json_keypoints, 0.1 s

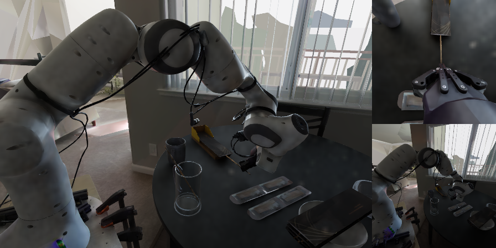R 679 -14 39, 7 58 -81, 99 -13 0, 5. Camera 52 -504 562, 51 76 -39, 83 -56 1
{"arm": {"points": [669.6, -83.6, 136.4, 666.3, -12.4, 39.0, 690.8, -15.7, 39.0]}}

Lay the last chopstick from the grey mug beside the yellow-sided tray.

{"arm": {"points": [669.5, -81.1, 135.9, 668.4, -10.4, 38.4, 688.4, -13.0, 38.4]}}
